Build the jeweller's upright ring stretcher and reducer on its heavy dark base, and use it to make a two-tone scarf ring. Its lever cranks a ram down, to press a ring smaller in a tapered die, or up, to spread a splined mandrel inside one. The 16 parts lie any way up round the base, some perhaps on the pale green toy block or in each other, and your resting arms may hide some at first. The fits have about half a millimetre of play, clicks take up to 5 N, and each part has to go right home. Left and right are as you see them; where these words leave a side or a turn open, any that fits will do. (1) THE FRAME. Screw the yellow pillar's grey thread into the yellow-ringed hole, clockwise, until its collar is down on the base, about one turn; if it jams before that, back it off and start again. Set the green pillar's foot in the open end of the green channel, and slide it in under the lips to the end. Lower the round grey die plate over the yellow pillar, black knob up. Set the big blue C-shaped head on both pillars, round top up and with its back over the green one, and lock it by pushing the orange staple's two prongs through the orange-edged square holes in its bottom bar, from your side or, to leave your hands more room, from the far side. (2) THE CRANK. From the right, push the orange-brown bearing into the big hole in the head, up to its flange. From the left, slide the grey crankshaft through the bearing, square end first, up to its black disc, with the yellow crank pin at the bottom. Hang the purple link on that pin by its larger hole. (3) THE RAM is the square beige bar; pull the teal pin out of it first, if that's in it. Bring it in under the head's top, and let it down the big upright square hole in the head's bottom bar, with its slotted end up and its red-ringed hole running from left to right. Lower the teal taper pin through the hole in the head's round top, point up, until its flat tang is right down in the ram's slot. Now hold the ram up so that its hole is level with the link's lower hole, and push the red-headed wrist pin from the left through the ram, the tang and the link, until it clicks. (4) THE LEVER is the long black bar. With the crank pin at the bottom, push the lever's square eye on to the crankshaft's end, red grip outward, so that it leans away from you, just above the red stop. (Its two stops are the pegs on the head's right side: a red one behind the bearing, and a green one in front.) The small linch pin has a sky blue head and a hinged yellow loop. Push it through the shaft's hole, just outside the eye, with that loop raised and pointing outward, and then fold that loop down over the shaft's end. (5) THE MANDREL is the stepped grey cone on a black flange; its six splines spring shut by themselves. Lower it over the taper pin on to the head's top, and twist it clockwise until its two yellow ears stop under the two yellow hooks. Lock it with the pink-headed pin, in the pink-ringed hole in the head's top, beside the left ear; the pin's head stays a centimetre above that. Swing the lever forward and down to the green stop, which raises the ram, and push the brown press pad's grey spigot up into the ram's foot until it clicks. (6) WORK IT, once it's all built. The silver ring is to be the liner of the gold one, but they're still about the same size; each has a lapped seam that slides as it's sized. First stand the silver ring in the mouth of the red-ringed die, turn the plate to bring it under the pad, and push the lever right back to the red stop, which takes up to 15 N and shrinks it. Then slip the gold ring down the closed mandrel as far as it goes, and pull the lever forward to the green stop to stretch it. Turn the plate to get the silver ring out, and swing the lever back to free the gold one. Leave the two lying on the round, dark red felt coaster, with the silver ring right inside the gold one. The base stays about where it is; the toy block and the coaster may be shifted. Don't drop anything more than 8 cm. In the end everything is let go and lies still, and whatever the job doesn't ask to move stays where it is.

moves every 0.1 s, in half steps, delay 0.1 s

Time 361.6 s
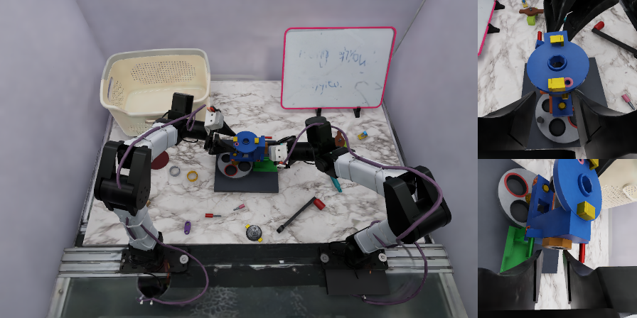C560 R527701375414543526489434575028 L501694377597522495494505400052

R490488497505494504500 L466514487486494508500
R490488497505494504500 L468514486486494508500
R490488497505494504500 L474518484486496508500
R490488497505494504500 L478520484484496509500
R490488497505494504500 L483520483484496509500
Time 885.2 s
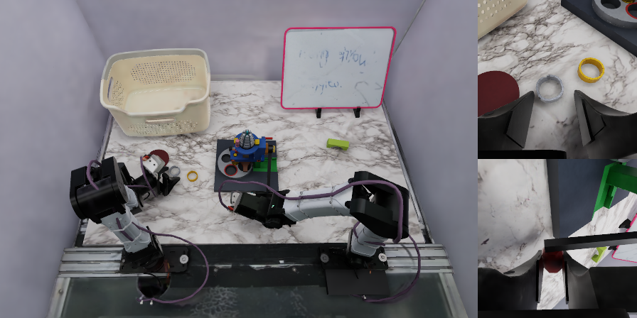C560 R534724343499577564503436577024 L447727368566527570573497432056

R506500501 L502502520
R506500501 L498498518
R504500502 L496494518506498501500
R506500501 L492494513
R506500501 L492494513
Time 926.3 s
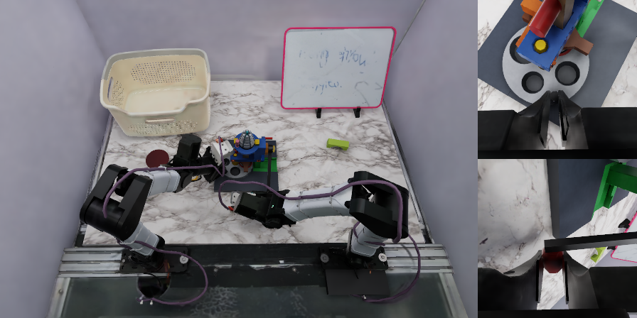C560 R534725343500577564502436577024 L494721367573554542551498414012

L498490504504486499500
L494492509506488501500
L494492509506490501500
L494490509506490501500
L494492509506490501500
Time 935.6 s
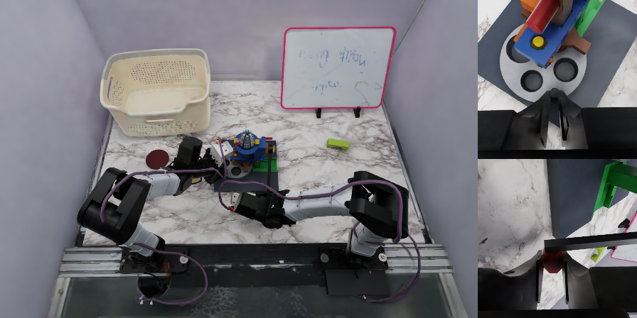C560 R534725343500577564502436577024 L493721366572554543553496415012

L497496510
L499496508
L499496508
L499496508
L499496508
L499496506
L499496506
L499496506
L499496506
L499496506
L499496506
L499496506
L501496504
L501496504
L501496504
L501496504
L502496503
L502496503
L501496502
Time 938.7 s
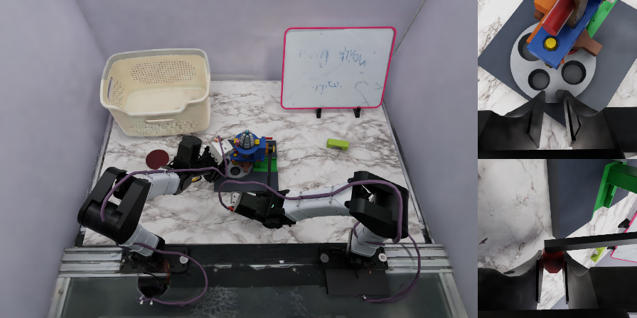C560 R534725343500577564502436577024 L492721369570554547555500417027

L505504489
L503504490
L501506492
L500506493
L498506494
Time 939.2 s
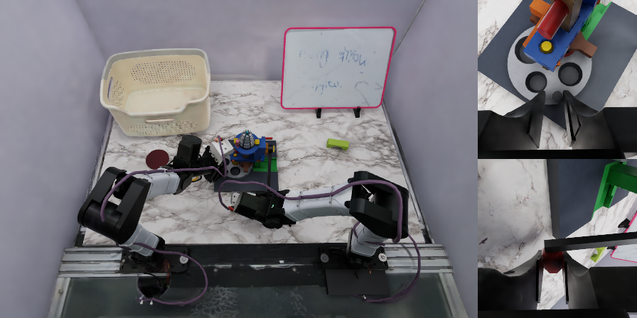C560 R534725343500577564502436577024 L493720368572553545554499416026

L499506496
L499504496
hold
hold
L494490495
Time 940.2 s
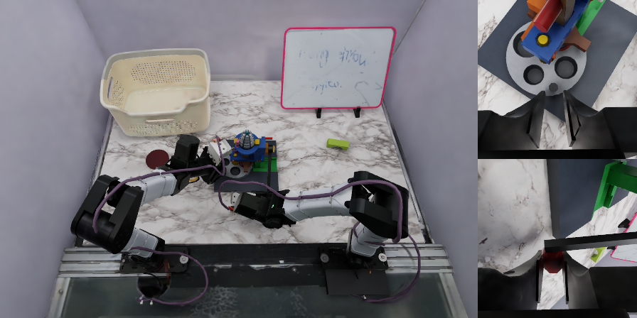C560 R534725343500577564502436577024 L491717365571555544554497416026

L494492499
L496494501
L496490505
L496488505
L497488507
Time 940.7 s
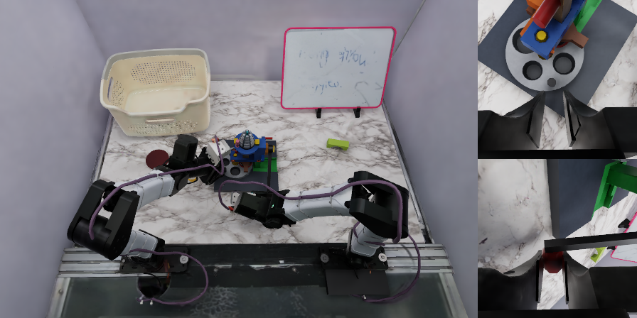C560 R534725343500577564502436577024 L490717364570557543554496416026

L499488506
L501490504
L501494502
hold
hold
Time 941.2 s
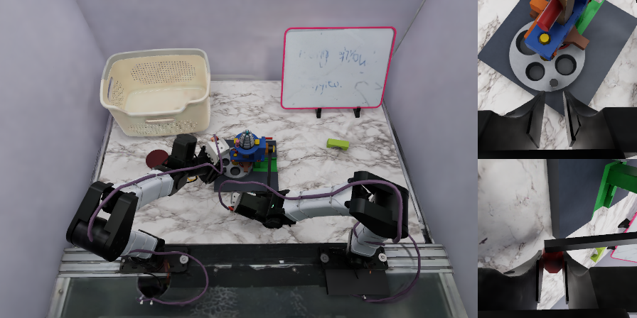C560 R534725343500577564502436577024 L490716365571555544555497416026

R502462482
R502424464
R504388458
R504362458
R506350471
R507346485
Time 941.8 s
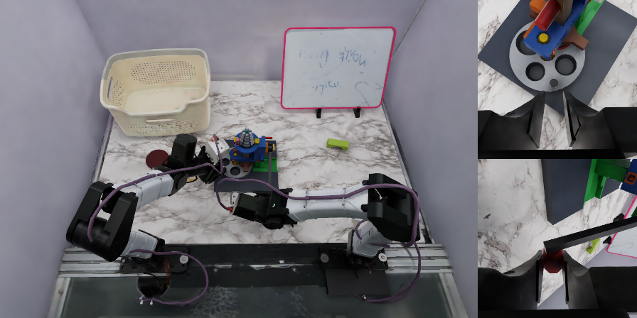C560 R534711339501578563501437578024 L490716365571555544554497416027

R510348503
R507346517506500501490
R507348537508500501490
R506352550508498501490
R507362569510498503490
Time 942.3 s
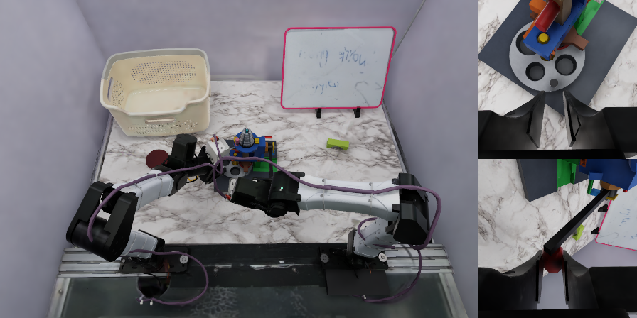C560 R534688341502579561500439579024 L490716365571555544554497416027

R507370581510498503490
R506388594510498503490
R504406598507498500490
R502434592
R499450587499494496490
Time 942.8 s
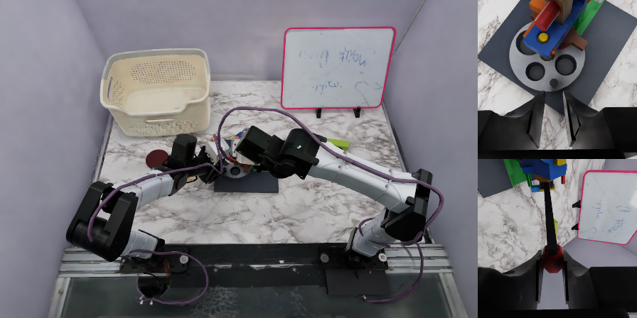C560 R535668358501576565503435576024 L490716365571555544554497416027

R498464573
R498470573
R495474572505496497490
R496480577506496498490
R495482582508496497490
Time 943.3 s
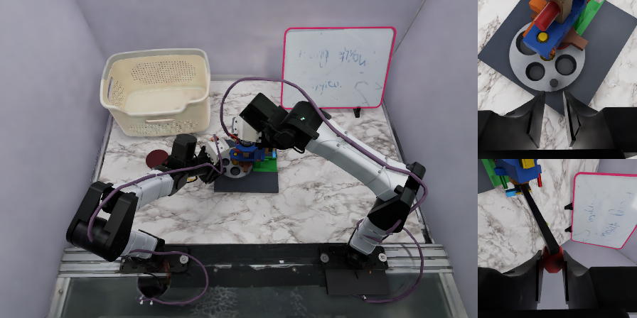C560 R536664369501579561503439579024 L490716365571555544554497416027

R493486589510496497490
R490488596512496499490
R490494599512496499490
R490500599512496499490
R488508597512496499490
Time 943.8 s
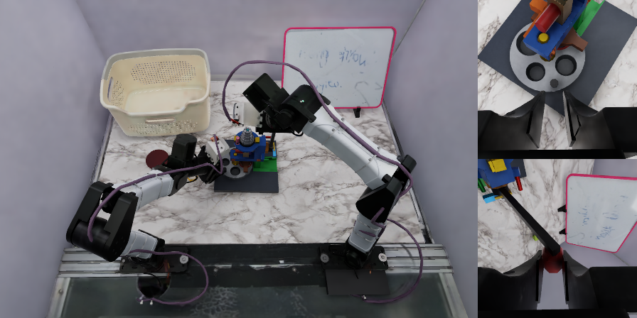C560 R537663380501579561502439579024 L490716365571555544554497416027

R487514595510498500490
R488520593508498501490
R487526588507498500490
R486532584506496501490
R487534578504496502490
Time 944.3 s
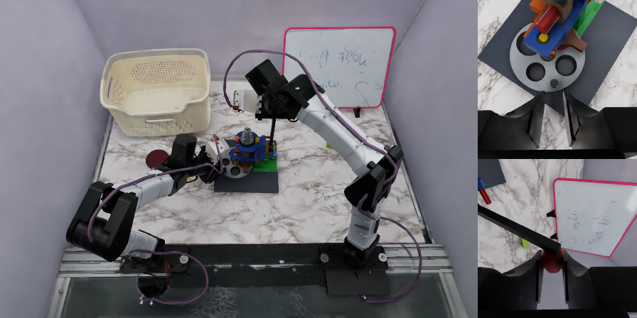C560 R537666394502577563502437577024 L490716365571555544554497416027

R486526557
R488526548
R489524540
R488526538
R489520530
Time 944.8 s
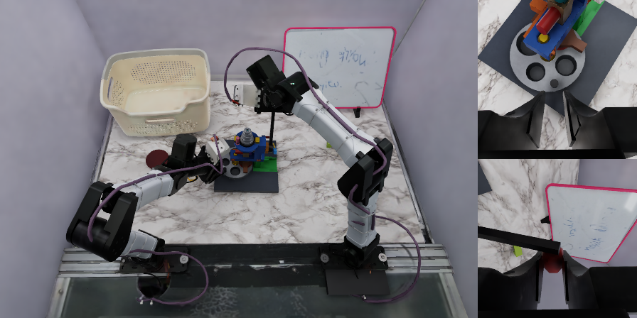C560 R537671402502577564502436577024 L490716365571555544554497416027

R489520525
R490516520
R490516520
R490518520
R490520520
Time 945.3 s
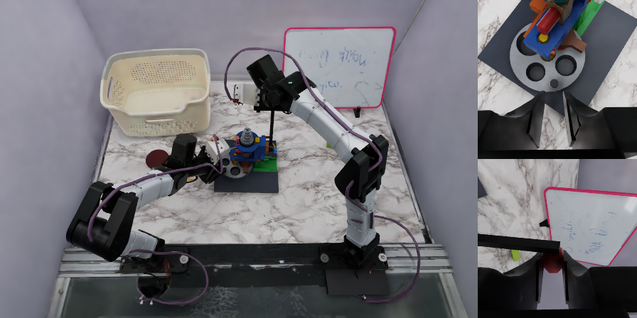C560 R537674406502577564502436577024 L490716365571555544554498416027

R490520520
R490516517
R491512511
R491512511
R491512511
R491512511
R491512511
R491512511
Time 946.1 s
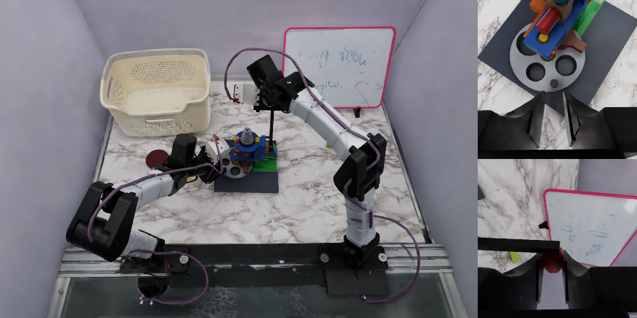C560 R537675407502577564501436577024 L490716365571555544554498416027

R490510510
R491510509
R491510509
R491510509
R491510509
R491508509
R491508509
R493508507
R491508509
R491508509
R491510509
R490498497
R488488487
R488488487
R489488488
R492488489
R492490489
R492490489
R492488489
R492488489
R492490489
R492488489
R493490490
R493490490
R494490492
R494490492
R494490492
R495492494
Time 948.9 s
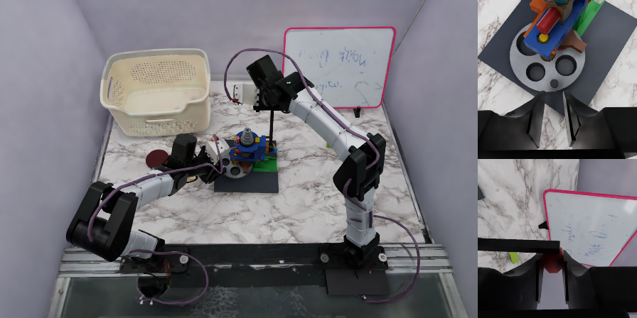C560 R536675407502577564501436577024 L490716365571555544554498416027

R495492494
R497492495
R497492495
R497494495
R495494496
R496494498
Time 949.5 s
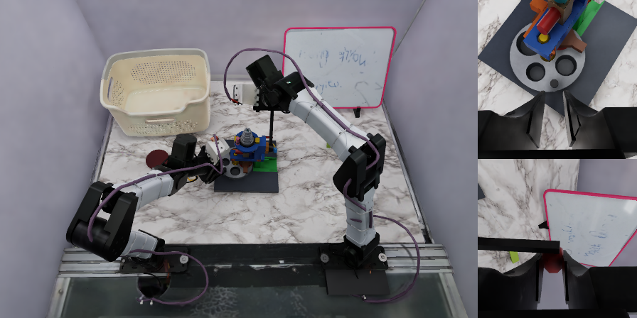C560 R536675407502577564501436577024 L490716365571555544554498416027

R496494498
R496496498
R497496500
R497496500
R497496500
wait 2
R497498500501500502519
R498498501501500502519
R498498501501500502518
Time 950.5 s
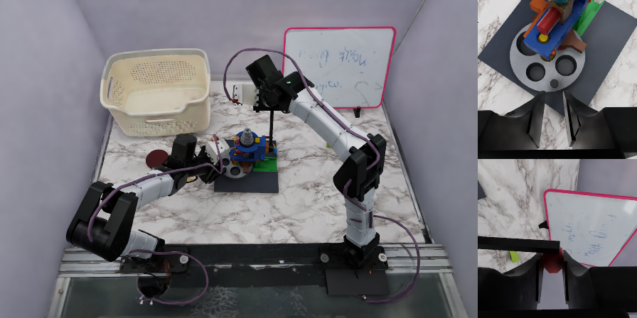C560 R535675406500577563500437577040 L490716365571555544554498416027

R509498506
R513498508
R513500508
R513498508
R513498508
R512500506
R509500506
R506500505
R506500505
R505500504
R504500502
R504502502
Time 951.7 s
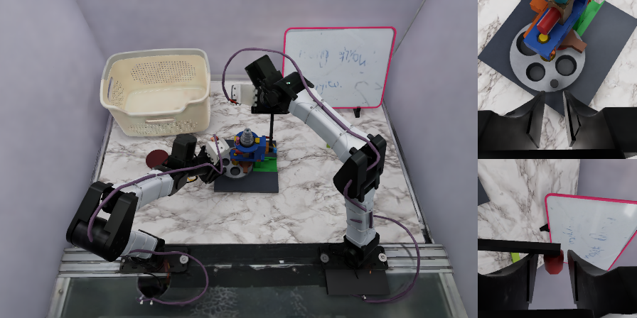C560 R534674406500577564501436577041 L490716365571555544554498416027

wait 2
R502504499
R502504499
R502504499
R502504499
R502504499
R502504499
R501496492 L481498504496494505500
R502490486 L463496507491488511500
R503484480 L435488505485480520500
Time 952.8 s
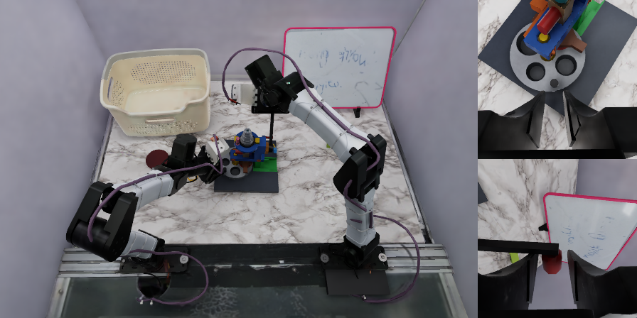C560 R535674406500576564501436576041 L488716365570557544556497417027

R503478476 L415480505480474527500
R505476477 L427476505486478525500
R505472472 L423480492481480526500
R503466470 L418488475477480529500
R501462470 L421490473475482527500
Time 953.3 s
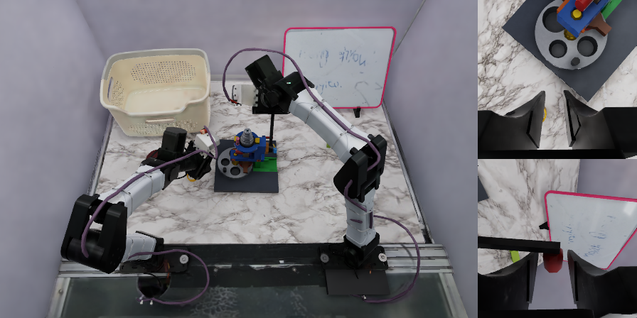C560 R535674405501577564500436577041 L476713365556568548567497426027

R501458470 L419478467477482526500
R501458470 L418476458475482527500
R502460469 L420478454474482526500
R504456465 L432498460474484526500
R506452461500504503500 L446522465473486524500
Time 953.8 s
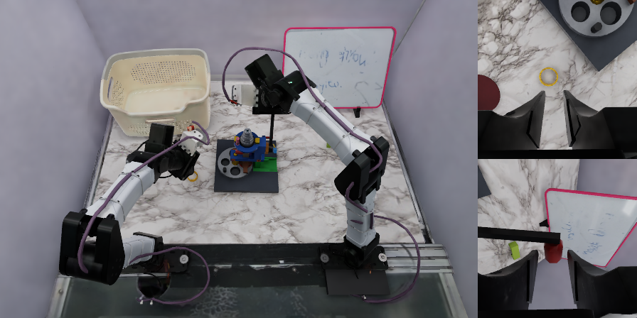C560 R535671402501577564499436577041 L462708361540579545576498435027

R510448459 L470546482478492521500
R512446455 L490554500485496513500
R540464456493508510500 L504556512491498509500
R568478461487514517500 L511554519496498505500
R584492467484516522500 L513550518
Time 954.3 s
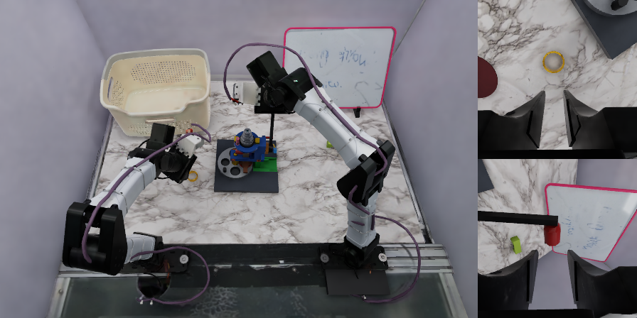C560 R538664398499577564503436577041 L460716360533586539578498438027

R595512464477518526500 L509536513
R588528459475516530500 L504522509
R563534457475512530500 L502512503
R553534454477510534500 L500512500
R549530455482512537500 L499514496
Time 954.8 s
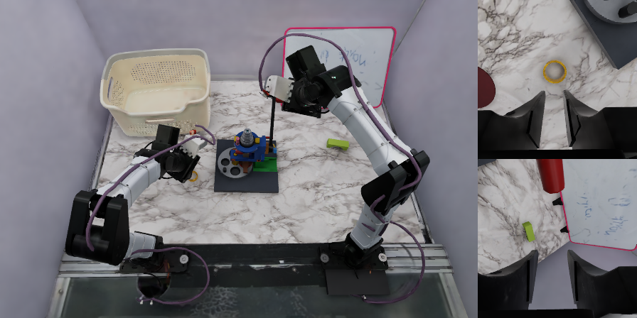C560 R558666394497583556521446581041 L461719362533585541579499438027

R542530455484510536500 L501514494
R543530450485512538500 L500514493495500503500
R539528448488512541500 L500510493
R527528451487510537500 L498506497
R526530447486512539500
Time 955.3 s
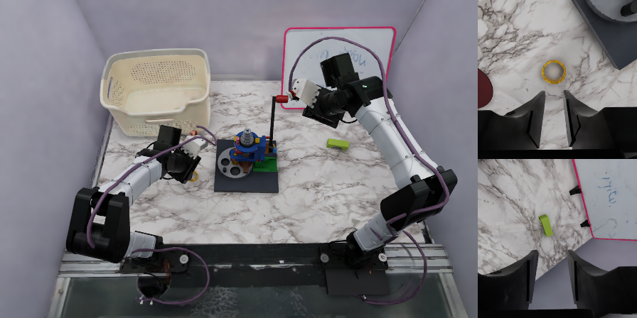C560 R572671385489585551538456581041 L461720362532586540579499439027

R522532445489512543500
R514534448488508538500
R515534442489510543500
R508532440491510546500
R499534447490508541500
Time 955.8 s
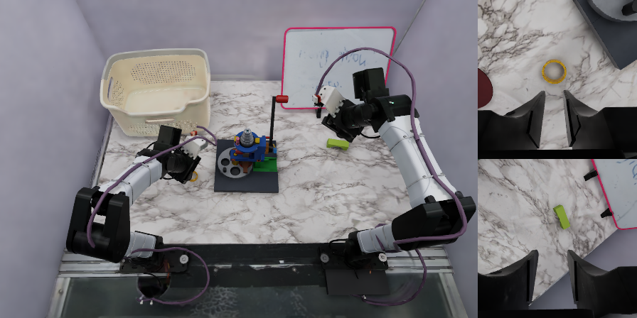C560 R581677376478584550554467578041 L461720362531586539579499439027

R498536440491510543500
R492534441495510548500
R488534449495506541500
R487530451495508541500
R478524459499504540500
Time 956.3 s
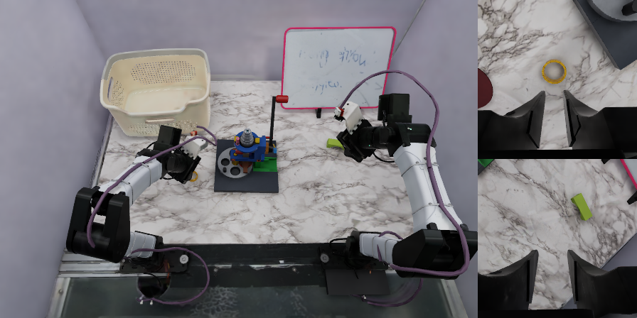C560 R586682365469579553567478571041 L461720362531586539579499439027

R477532455496506542500
R480524462496504535500
R473516473496500532500
R471516477497498530500
R474520474497500530500
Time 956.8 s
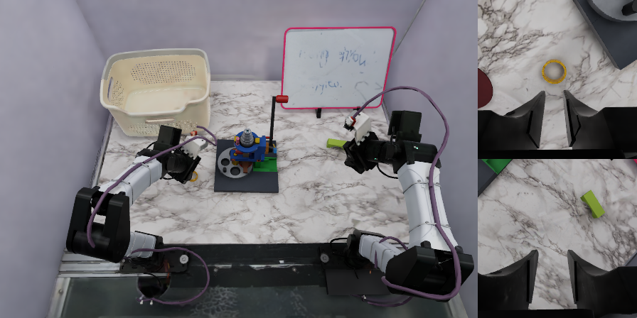C560 R586687359461573556572487568041 L461720362531586539579499439027

R474518474495500528500
R474514477497500527500
R473512480496500525500
R475516479496500525500
R476514480495500523500
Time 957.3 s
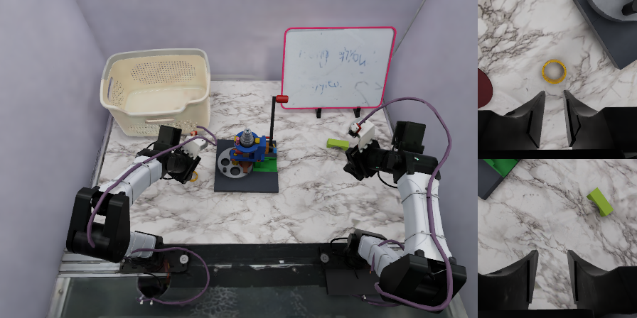C560 R586689356458570558576491565041 L461720362531586539579499439027

R477510485494498522500
R477506489494496519500
R477504492493494517500
R477506492494494516500
R477506492493494515500
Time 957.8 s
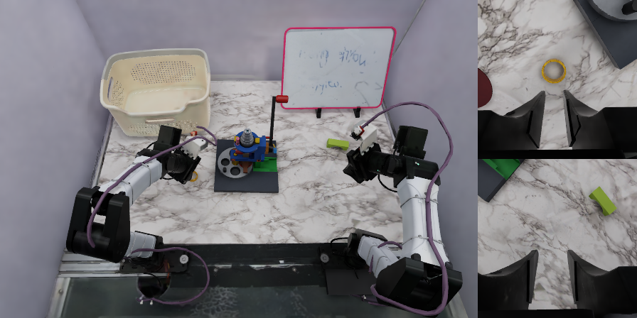C560 R586690355457568560577493564041 L461721362531587539579499439027

R477506492493494515500
R481506491492496513500
R484506492493498510500
R490506493495498506500
R494506492495500503500
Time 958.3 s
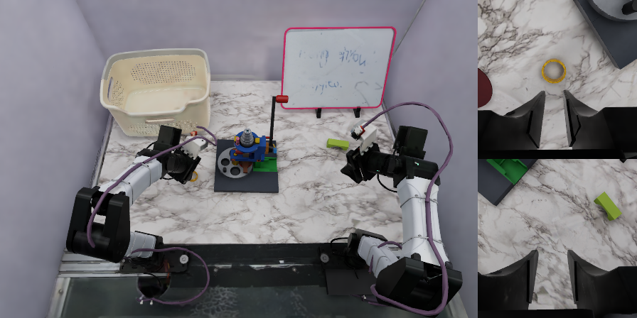C560 R584689354452565558576497565041 L461721362531587539579499439027

R498504494
R499502496
hold
hold
hold
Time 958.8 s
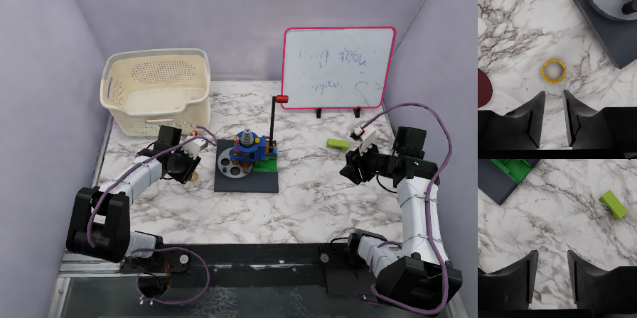C560 R583690353451566557576499565041 L461721362531587539579499439027

hold
L505514506500504500530
L509526513500508500530
L509526513502508499522
L511524519505508497500
L512516521506508495500
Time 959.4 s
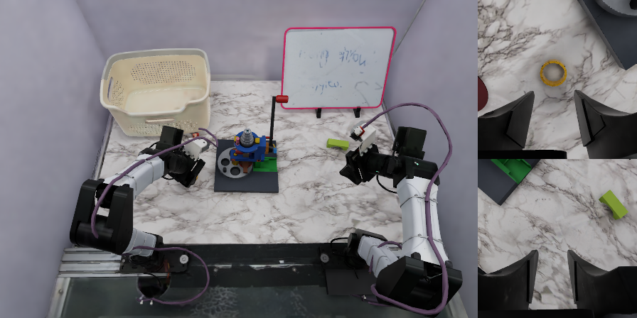C560 R583690353451566557576499565041 L461725362531588536577498437056

L515516521506510495500
L513518518505508497500
L512512516506508495500
L512510516506506495500
L513512515506504495500
